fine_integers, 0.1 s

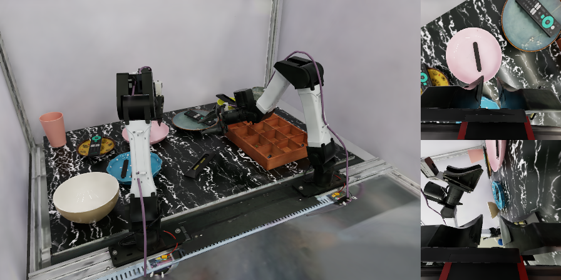R 375 -36 113, 43 87 -25, -20 -18 -96, 40. L 510 115 108, 61 -35 -72, -48 -88 2, 31. Camera -633 421 705, 78 -37 -51, -44 -90 0
37508,-3610,11348,-17607,5068,-2509,3951,50975,11500,10772,26508,-6736,10719,3090

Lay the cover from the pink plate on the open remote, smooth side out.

37574,-3524,14969,-15931,3243,-2866,4014,53819,12982,9842,27700,-5841,9384,3062
